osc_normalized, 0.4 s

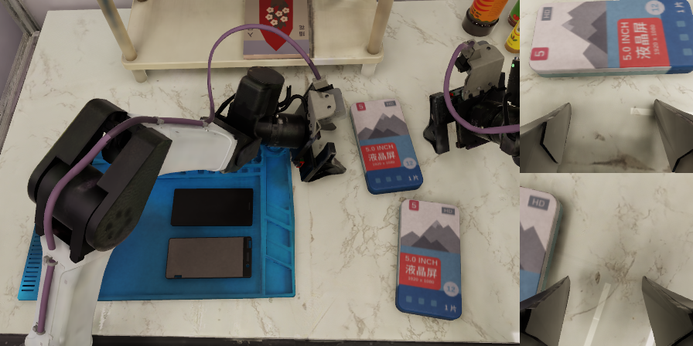R 434 -282 33, 70 28 -65, 37 -93 0, 76. L 398 -84 18, 13 -92 -37, -99 -14 0, 85. Camera 1 1 701, 45 6 -89, 3 -100 -5

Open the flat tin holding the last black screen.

[-0.004, -0.001, -0.006, 0.000, 0.000, 0.000, -0.78, 0.000, 0.000, 0.002, 0.001, 0.000, 0.000, -1.00]
